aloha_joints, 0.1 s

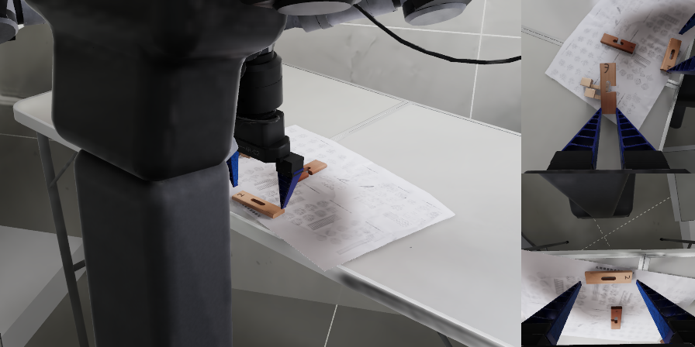R joints -84 -19 100 -113 -58 73 -148, 184 19 28, 0 0 -100, 0 100 0, 103. L joints 3 48 -9 -119 63 69 134, 282 201 51, 21 -49 -85, -92 -40 0, 28. Camera -636 -734 643, 66 60 -46, 67 -74 0
[0.053, 0.832, -0.152, -2.073, 1.099, 1.201, 2.341, 0.27, -1.465, -0.330, 1.742, -1.967, -1.012, 1.268, -2.587, 1.00]

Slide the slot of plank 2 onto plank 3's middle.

[0.053, 0.832, -0.152, -2.073, 1.099, 1.201, 2.341, 0.17, -1.483, -0.317, 1.775, -1.953, -1.016, 1.231, -2.568, 1.00]
